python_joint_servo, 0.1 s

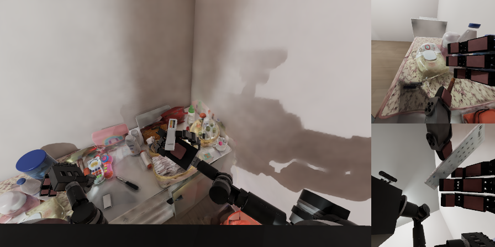R joints 131 -95 -152 -66 -108 3 -71, 508 61 367, 66 15 74, -20 98 -3, 14, tips -25 91 162, -23 132 159, -38 118 105, -36 140 84. L joints 91 88 -50 -87 75 87 -44, 359 559 104, 34 8 -94, -5 -99 -10, 39, tips -21 -98 158, -17 -149 162, -38 -156 129, -37 -175 102. Torso joints 26. Base. Camera 111 -2 862, 68 -1 -73, 0 -100 1
right.servo_j([2.286, -1.651, -2.648, -1.155, -1.888, 0.054, -1.237])
right.gripper.move(0.014)
right.move_thumb(-0.025, 0.091, 0.162)
right.move_index(-0.023, 0.132, 0.159)
right.move_middle(-0.038, 0.118, 0.105)
right.move_ring(-0.036, 0.140, 0.084)
left.servo_j([1.588, 1.530, -0.875, -1.512, 1.311, 1.511, -0.761])
left.gripper.move(0.039)
left.move_thumb(-0.021, -0.098, 0.158)
left.move_index(-0.017, -0.149, 0.162)
left.move_middle(-0.038, -0.156, 0.129)
left.move_ring(-0.037, -0.175, 0.102)
torso.move(0.026)
base.move(0.000, 0.000, 0.000)

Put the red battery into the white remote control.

right.gripper.move(0.012)
right.move_index(-0.023, 0.132, 0.160)
right.move_middle(-0.038, 0.117, 0.105)
right.move_ring(-0.036, 0.139, 0.083)
left.servo_j([1.571, 1.530, -0.864, -1.523, 1.287, 1.503, -0.753])
left.gripper.move(0.038)
left.move_index(-0.016, -0.149, 0.162)
left.move_middle(-0.038, -0.157, 0.129)
